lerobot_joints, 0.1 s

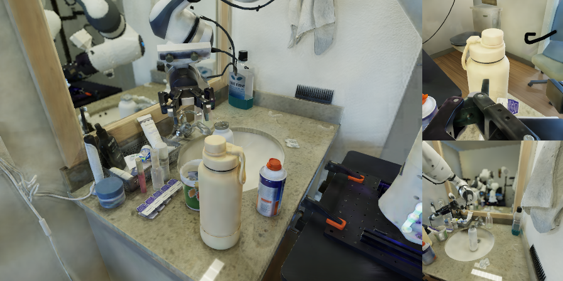R joints 11 42 -11 -86 50 65 33, 474 230 243, -73 63 -26, 65 76 -2, 68. Camera 112 617 495, 53 -68 -51, -79 -61 -1
{"j1.pos": 11.4, "j2.pos": 42.3, "j3.pos": -10.8, "j4.pos": -86.2, "j5.pos": 50.3, "j6.pos": 64.7, "j7.pos": 32.8, "grip.pos": 77}

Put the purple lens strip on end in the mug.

{"j1.pos": 11.8, "j2.pos": 41.7, "j3.pos": -11.2, "j4.pos": -87.5, "j5.pos": 50.0, "j6.pos": 65.3, "j7.pos": 33.6, "grip.pos": 78}
